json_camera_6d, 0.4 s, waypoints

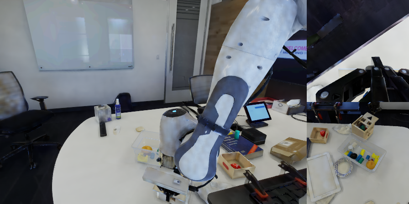R 56 354 586, -2 94 33, -92 -14 36, 1. Camera 669, 2 -94 -34
{"arm": {"position": [0.056, 0.354, 0.586], "rotation": [-0.391, 0.299, -0.870, -0.920, -0.143, 0.364], "gripper": 0.001}}

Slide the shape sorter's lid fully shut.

{"arm": {"position": [0.070, 0.342, 0.629], "rotation": [-0.388, 0.308, -0.869, -0.921, -0.150, 0.358], "gripper": 0.000}}
